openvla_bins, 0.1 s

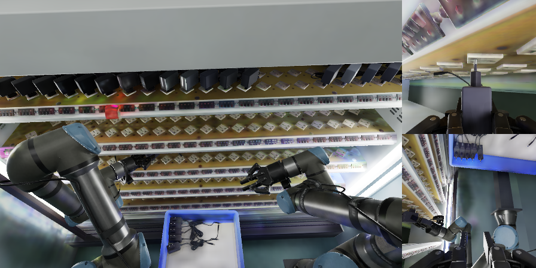R 179 212 836, -85 44 28, 17 73 -66, 25. L -269 111 1093, 65 -31 69, -74 -49 47, 32. Camera 948, -2 -67 -74

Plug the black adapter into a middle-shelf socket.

128 128 128 128 128 128 72 128 129 129 128 128 128 0
